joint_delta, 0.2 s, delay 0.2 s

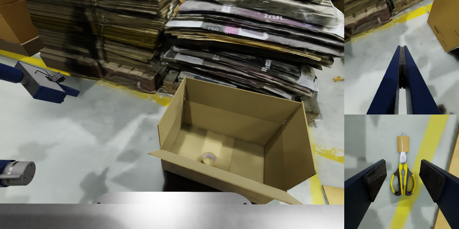R joints -156 86 151 -111 71 65 -55, 84 -578 129, 29 -3 -96, -8 -100 0, 50. L joints -124 -75 93 -111 -35 107 25, 614 391 486, 52 -32 -79, -66 -74 -14, 0. Torso joints 11. Base. Camera 117 1 924, 66 0 -75, 0 -100 0

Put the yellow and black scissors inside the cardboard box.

R561492439610465440439501
